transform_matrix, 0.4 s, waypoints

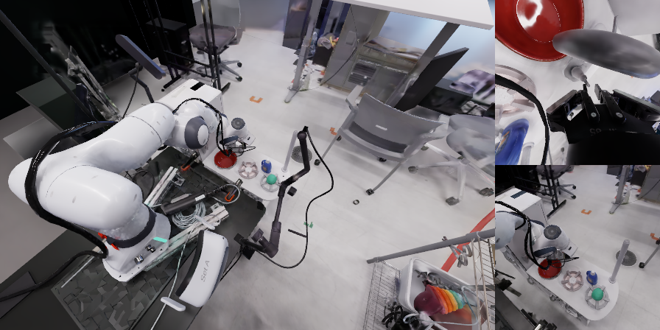R 733 148 72, 37 18 -91, 63 67 39, 24. Camera 73 -372 1035, 45 33 -83, 60 -80 1
matrix: -0.679 0.633 0.371 0.733 0.722 0.668 0.180 0.148 -0.134 0.390 -0.911 0.072; gripper: 0.024

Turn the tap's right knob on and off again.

matrix: -0.722 0.599 0.347 0.734 0.680 0.707 0.195 0.148 -0.128 0.377 -0.917 0.070
